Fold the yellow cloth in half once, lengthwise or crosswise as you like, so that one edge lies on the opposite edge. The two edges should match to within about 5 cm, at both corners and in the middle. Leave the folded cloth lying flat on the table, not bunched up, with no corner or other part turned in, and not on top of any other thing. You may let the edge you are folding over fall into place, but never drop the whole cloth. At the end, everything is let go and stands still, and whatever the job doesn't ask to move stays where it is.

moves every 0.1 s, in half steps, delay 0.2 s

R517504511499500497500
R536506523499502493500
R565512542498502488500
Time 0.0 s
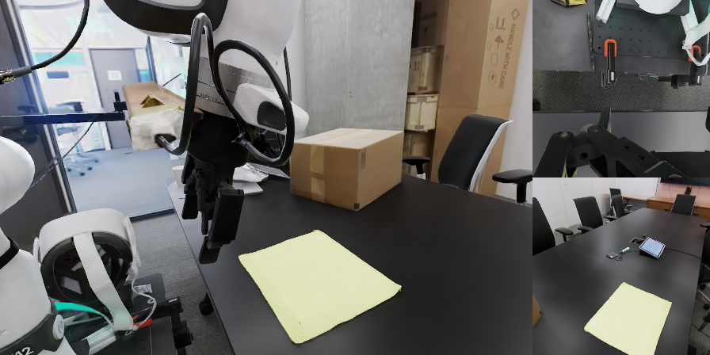C517 R474547333465594504455479587086e387442315

R587514557497504486500
R610516573496506483500
R628518583496506483500
R637522588496506483500
R642524591496508483500
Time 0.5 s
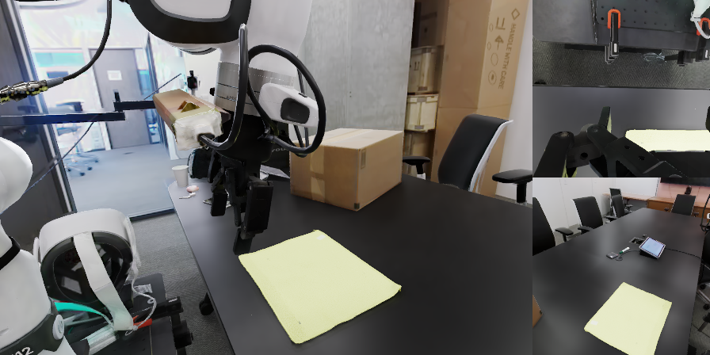C517 R486549340474597503453484587086e394441317

R645526590494508482500
R645526590495508481500
R643524589497508481500
R639524589497508481500
R623520579498508484500
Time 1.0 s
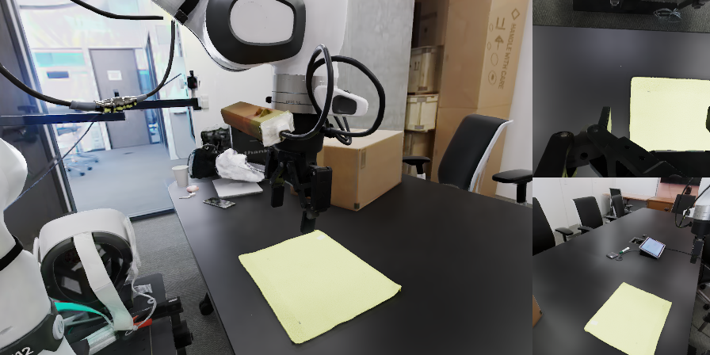C517 R509553355488599501454493588086e412439325

R612518570497508486500
R588514553498506488500
R571510542499506491500
R548506526498506495500
R530500517
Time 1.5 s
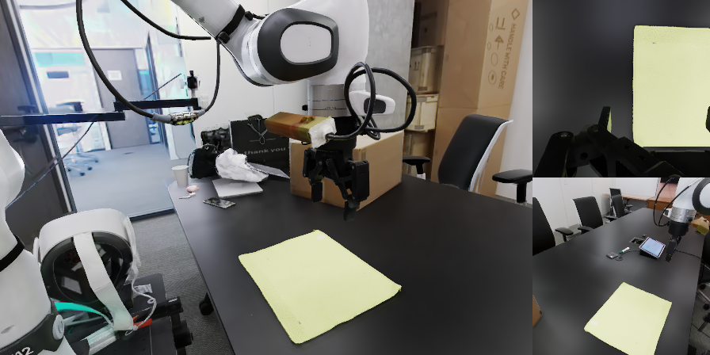C517 R528557368497600500455499589086e426441333

R518498509
R512496507
R509496504
R507496503
R507498503
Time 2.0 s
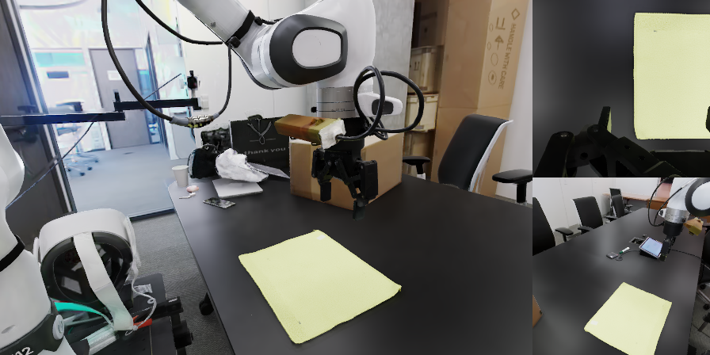C517 R532558370499600500456500590086e430442335

R506500502
hold
hold
hold
hold
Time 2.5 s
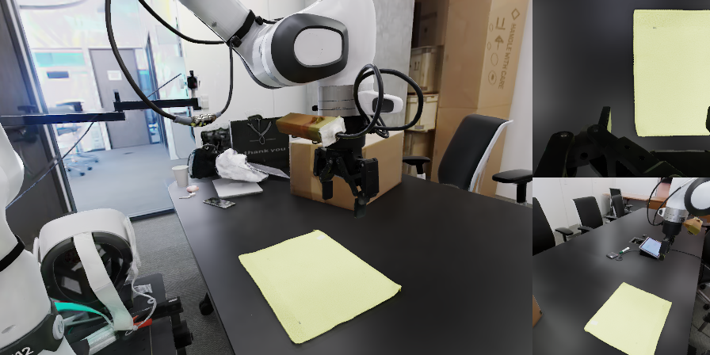C517 R533557371499600499457500591086e431442335

hold
R505518504
R511538509
R520564515501498498488
R524584521502498501488
R522578520502498501491
R521584522502500501491
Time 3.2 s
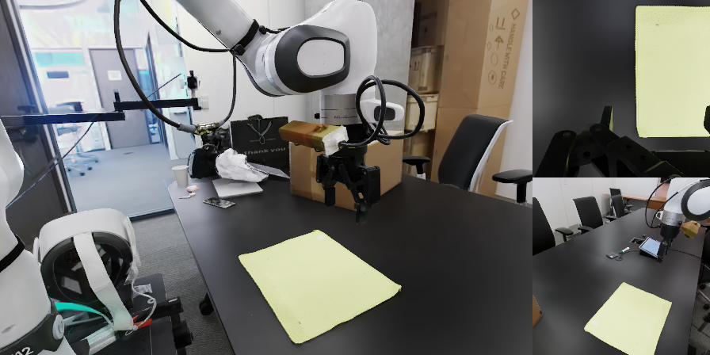C517 R535562372500600499457501590079e434444337

R524584525504500502491
R526588526504500500491
R520566521
R518570520506500502491
R518574520506500502491
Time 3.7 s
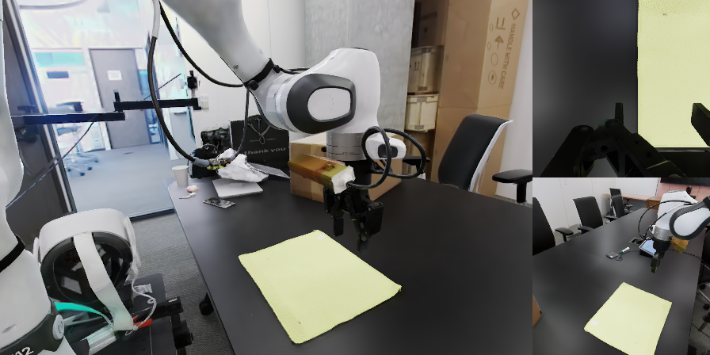C517 R538578374500600497456502590065e444449342

R520584521506500500493
R517568518
R515574515504498500490
R516578513504498502490
R516586513504498502493
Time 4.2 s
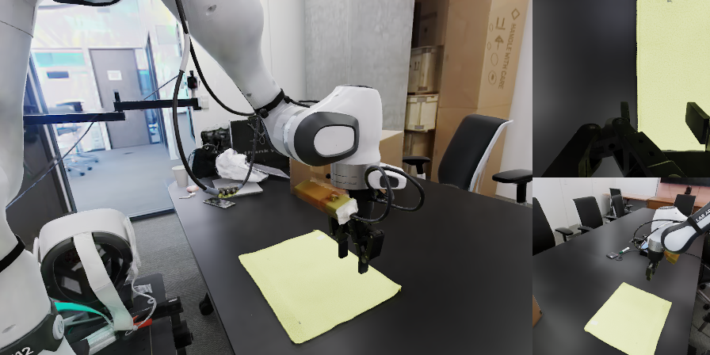C517 R541592377500600497457502590055e452455347

R513568512
R513570510506498500500
R511566509506498500500
R510564506506498500500
R509554504506496500500
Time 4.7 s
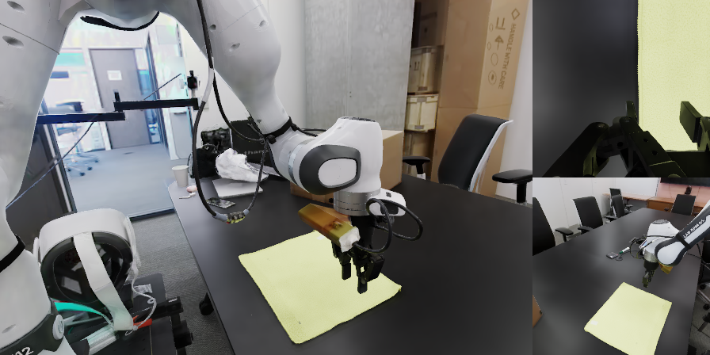C517 R542605378499600497457503590046e460462351

R507548503506496500500
R508540501506498500500
R506532500506498500500
R506526500506498500500
R506522500506498500500
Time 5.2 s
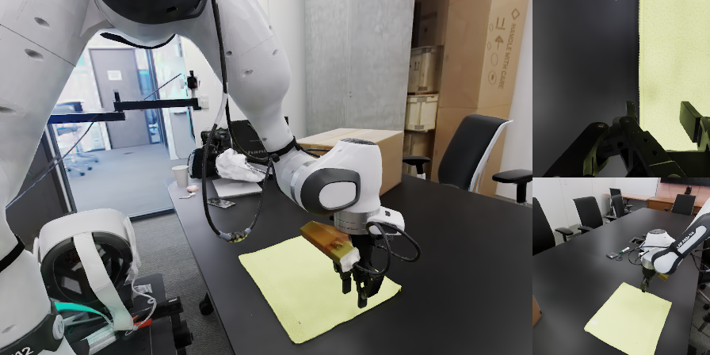C517 R543615379500600497457503590046e465468353

R504518500506498500500
R504518500506498500500
R503518499506496500500
R503516499506496500500
R503512499506498500500
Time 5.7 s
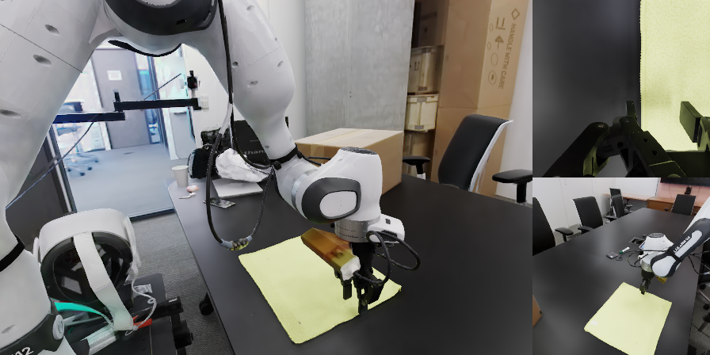C517 R543619379500600497457503590046e467471354

R503506499506498500500
R503502499506498500500
R503500499506498500500
R503500499506498500500
hold
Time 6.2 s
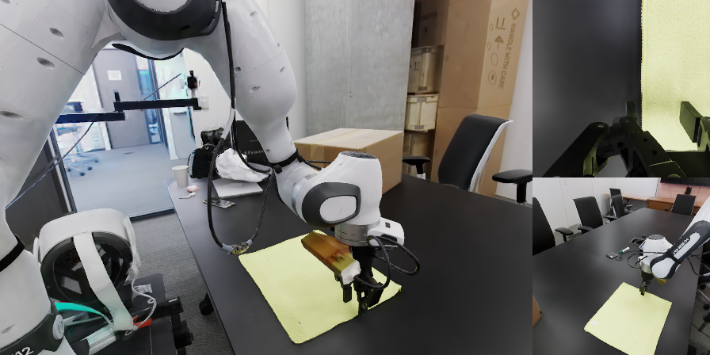C517 R543621379500600497457502590046e468472354

hold
R498506499
R497512501
R497514503
R497510501499500502460
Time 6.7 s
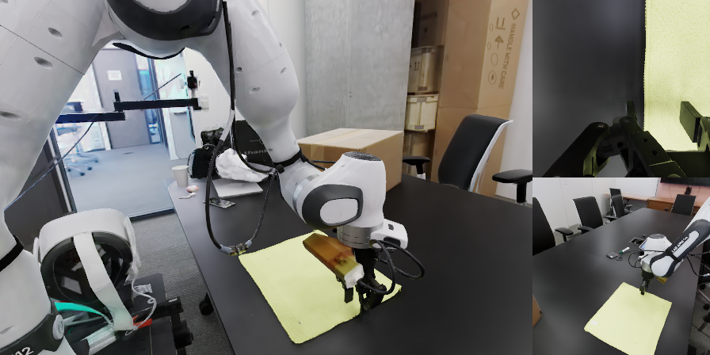C517 R544621379500600500456500590046e468472353

R497506501499500502460
R500502500498500499460
R500502500498500499467
R497504497497500501476
R495504496497500501485
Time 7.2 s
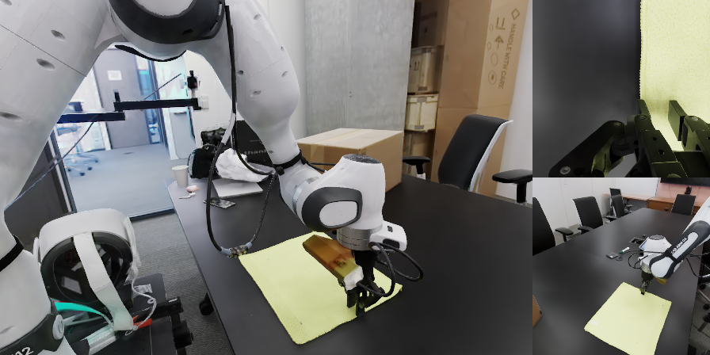C517 R544622380500600500456500590020e469473353

R495504496497500501493
R497504497497500501494
R497502497497500501494
R497502497
R497502497
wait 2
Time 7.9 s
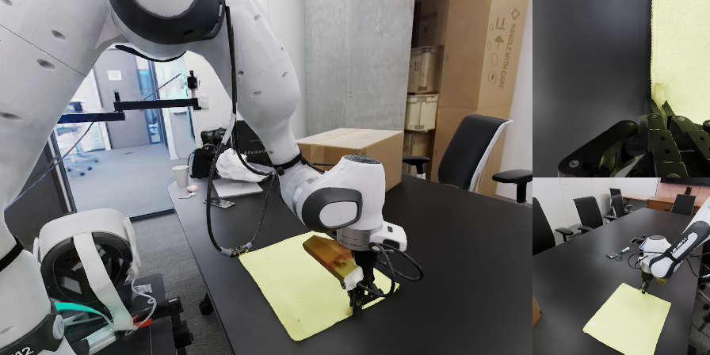C517 R544622379500600500456500590007e469473353

hold
hold
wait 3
R497486503
R495472507
R491446518
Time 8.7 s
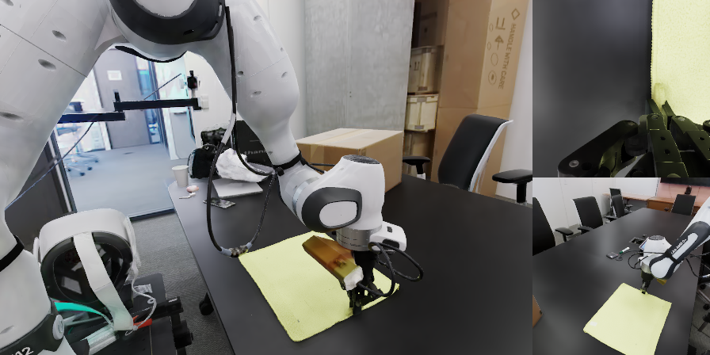C517 R544623379499600499455500590007e468473354

R487420527
R482386544
R475362555
R465342565
R457334569
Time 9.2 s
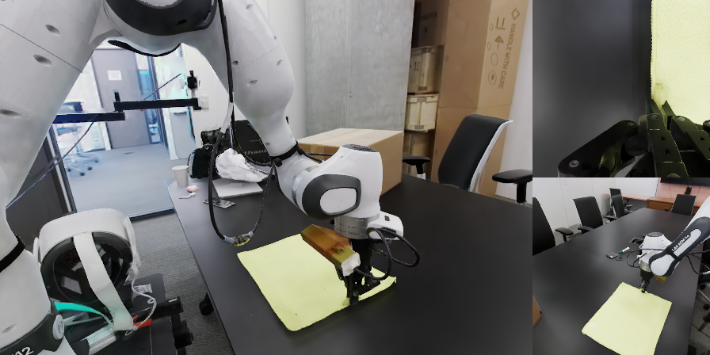C517 R543616383498600498456501590007e465469355

R447340578
R439350585
R431374599
R427396610
R424426622
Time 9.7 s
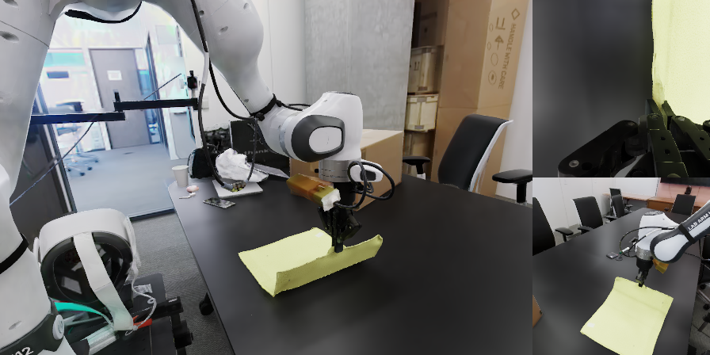C517 R536591398498600498456501590007e452458354

R425450631
R427476636
R432496639
R439522637
R447546636
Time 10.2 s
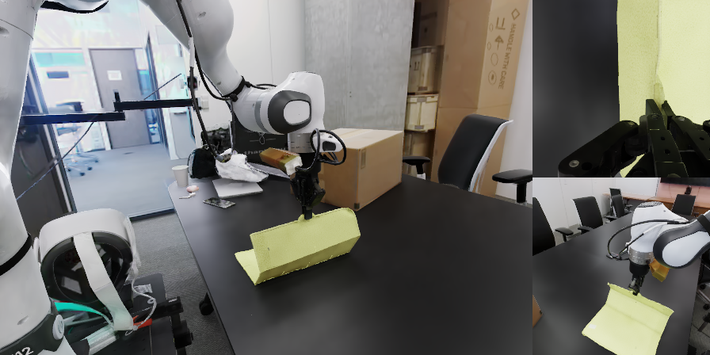C517 R522582421499600498456501590007e444454358

R458574628
R466592625
R475610613506500496494
R480620606508500497494
R489616591508500497494
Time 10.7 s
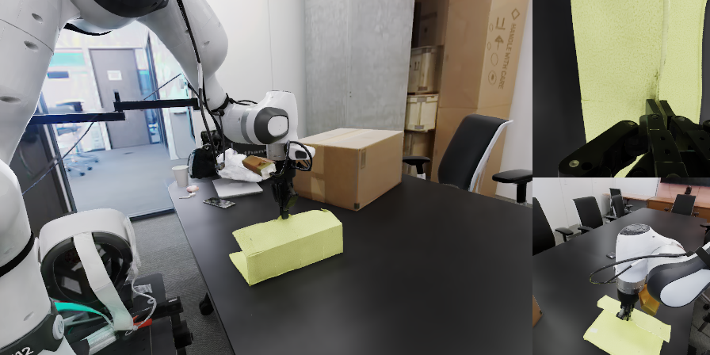C517 R509593442498600496456502590007e445461369

R496606578508502497494
R504586560508502497494
R509568551508502497494
R511540541508500497494
R513520538509500495494
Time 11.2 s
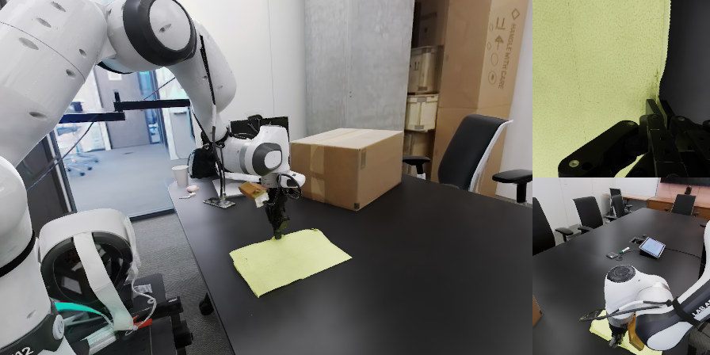C517 R504616452498600496456503590007e450475381

R512502533509500495494
R509492530508500497494
R506490526508502497494
R507490525508502497494
R505490524508500497494
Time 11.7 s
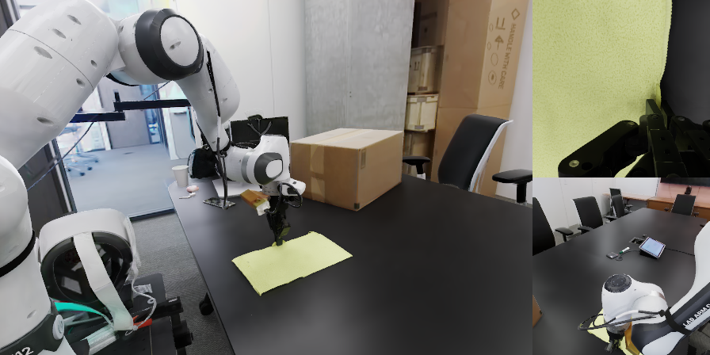C517 R504621454498600496455503589007e451480384

R505492524508500497494
R504492521507500499494
R503494514
R501496507
hold
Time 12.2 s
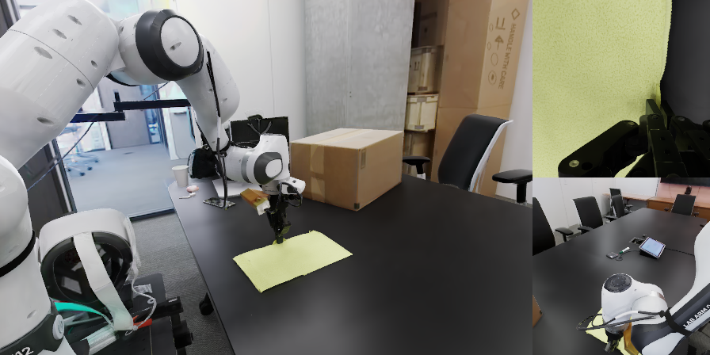C517 R505620457500600498455501590007e451480384

hold
hold
R501498498499502502540
R499498497500500500540
R498494499500500500540
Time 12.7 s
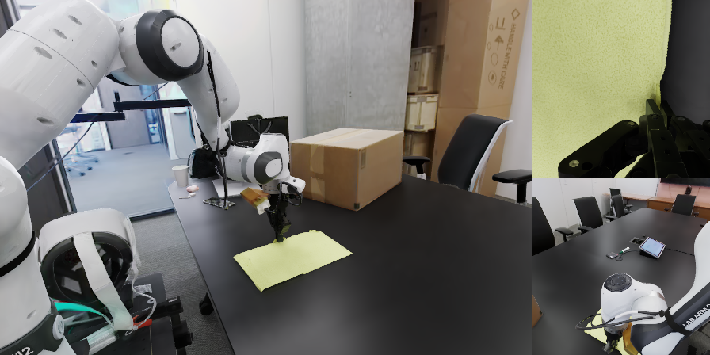C517 R505620458500600499456500590008e451480384

R498490499500500500540
R496470498500500500540
R497452497500500500540
R495418491499500502540
R491392485499500502535
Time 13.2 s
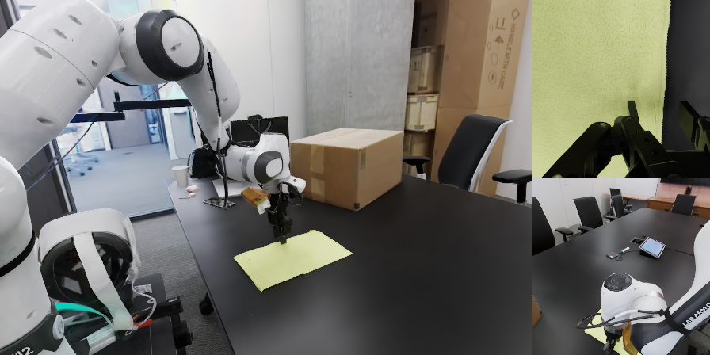C517 R506619458500600500456500590051e451479383

R482362469497500503527
R475342455497500503519
R466332436496500505510
R461330426
R456336413
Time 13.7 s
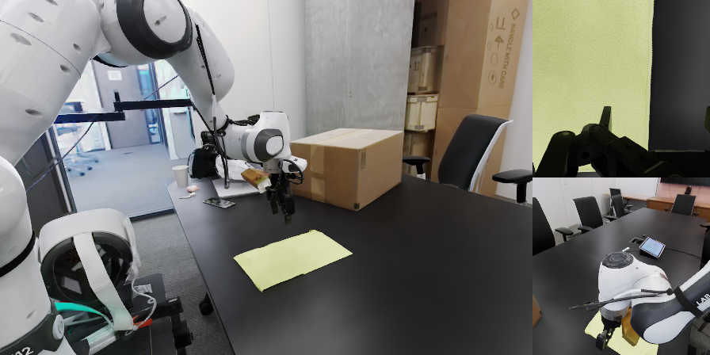C517 R508601459501600501456499590086e447470378

R454342408
R452360407
R453376409
R457404420497494503500
R462426430497494503500
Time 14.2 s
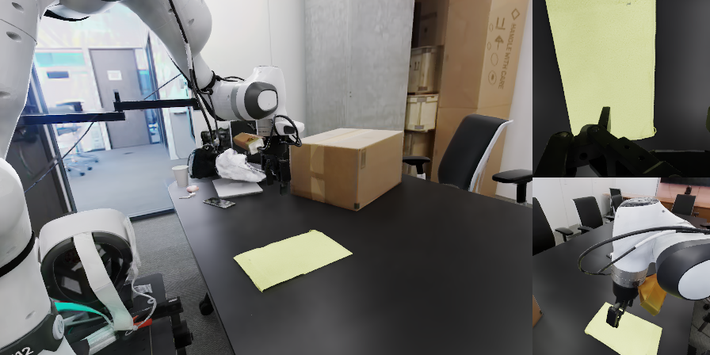C517 R505573449501600501458500591087e438454364

R470456447497494503500
R477478460497494503500
R482492469497494503500
R485496474497494503500
R488496476497494503500
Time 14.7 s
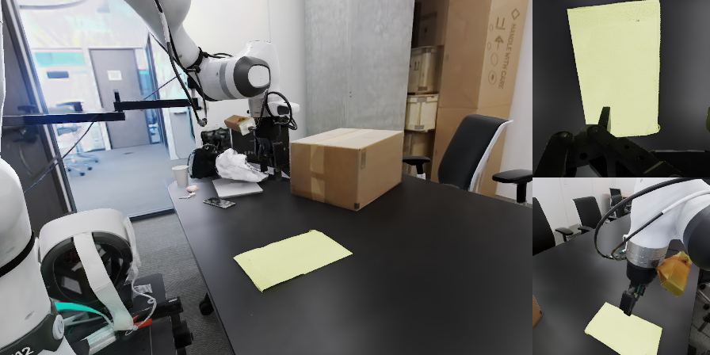C517 R501562443501600501458500591087e432448356

R489494478499494502500
R490492481
R491492485
R492492493
R494496498
